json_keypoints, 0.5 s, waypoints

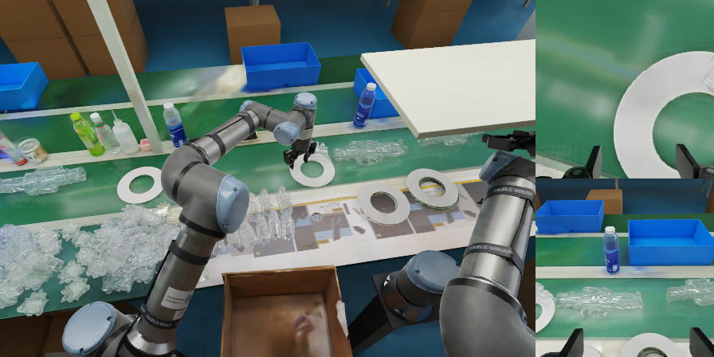R 260 -660 429, 84 0 -54, 0 -100 1, 88. L 554 -204 75, 0 0 -100, 34 -94 0, 66. Camera -221 47 960, 63 -10 -77, -16 -99 0
{"right": {"points": [158.7, -659.1, 494.1, 259.7, -605.8, 429.0, 259.6, -713.4, 429.5]}, "left": {"points": [554.1, -203.8, 195.3, 569.0, -244.8, 75.5, 539.5, -163.9, 75.1]}}

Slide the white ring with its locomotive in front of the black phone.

{"left": {"points": [546.7, -205.0, 132.6, 561.7, -246.0, 12.8, 532.1, -165.0, 12.4]}}
